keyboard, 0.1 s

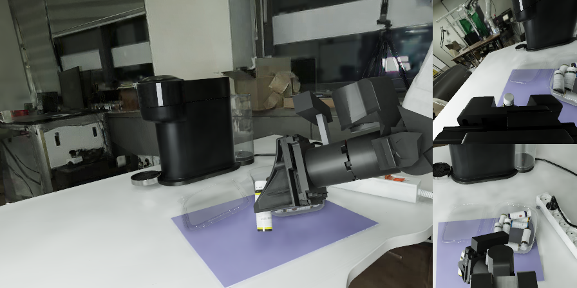R 58 206 423, -81 31 49, 58 37 72, 20. Camera 294, -2 22 97, 100 9 0

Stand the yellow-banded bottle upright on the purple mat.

> w1 i3 q3 x11
